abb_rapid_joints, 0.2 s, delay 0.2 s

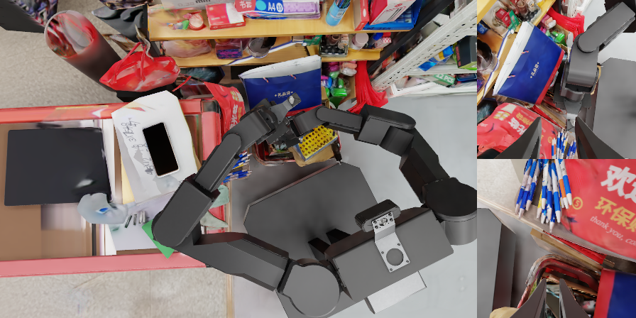R joints -40 15 58 -81 -39 39 55, 392 68 363, 3 59 -81, 100 1 4, 11. L joints 86 -41 -73 103 94 -17 -70, 421 62 676, 11 -56 -82, -98 -18 -1, 29. Camera 289 255 1654, 7 -4 -100, -43 -90 0
T_ROB_R: MoveAbsJ [-39.6,14.9,58.4,-81.0,-39.5,39.4,55.4], vmax, fine, tool0;
T_ROB_R: g_MoveTo 11.1;
T_ROB_L: MoveAbsJ [85.7,-40.5,-73.3,103.2,93.7,-17.3,-69.8], vmax, fine, tool0;
T_ROB_L: g_MoveTo 28.8;

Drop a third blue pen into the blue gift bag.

T_ROB_R: MoveAbsJ [-39.8,-0.9,62.3,-64.9,-28.8,37.5,48.9], vmax, fine, tool0;
T_ROB_R: g_MoveTo 10.7;
T_ROB_L: MoveAbsJ [85.8,-40.6,-73.5,103.3,94.0,-16.9,-69.7], vmax, fine, tool0;
T_ROB_L: g_MoveTo 30.0;
